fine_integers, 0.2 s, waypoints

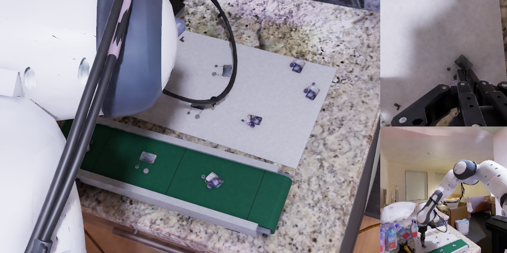R 617 98 27, 0 0 -100, -84 54 0, 8. Camera 9 -204 863, 51 19 -84, 10 -98 -16
61725,9805,2721,-15069,27557,28,771

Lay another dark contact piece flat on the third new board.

61399,9268,2191,-15111,27541,26,15
